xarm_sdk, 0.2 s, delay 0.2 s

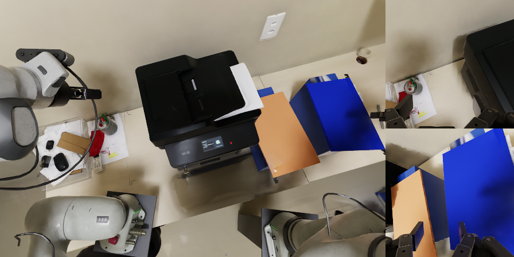R 421 -589 434, 30 49 -81, 9 -87 -49, 56. L 354 395 587, 48 -3 -88, -1 -100 3, 88. Camera 71 2 1114, 34 9 -93, 10 -99 -5
right.set_servo_cartesian([420.8, -589.4, 434.4, -148.8, -17.9, -4.6])
right.set_gripper_position(537)
left.set_servo_cartesian([353.6, 394.5, 586.6, 178.2, -28.8, 0.5])
left.set_gripper_position(844)

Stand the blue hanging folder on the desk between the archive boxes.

right.set_servo_cartesian([438.0, -622.4, 413.1, -143.4, -17.2, -4.5])
right.set_gripper_position(535)
left.set_gripper_position(850)
